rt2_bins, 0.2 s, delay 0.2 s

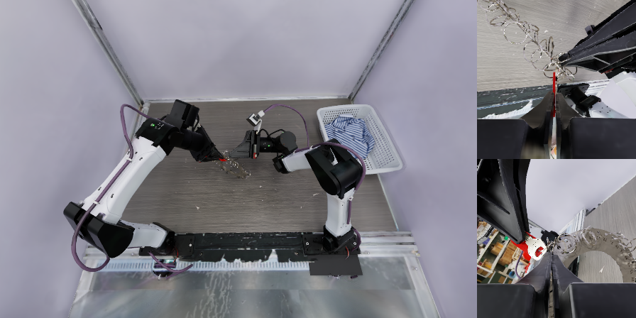R 277 52 211, -7 98 21, 55 21 -81, 2. L 248 94 248, 32 -47 -82, 36 -74 56, 3. Camera -112 15 856, 49 2 -87, 0 -100 -3

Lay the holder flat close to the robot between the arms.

0 128 128 128 128 128 128 255 128 128 128 127 129 131 255
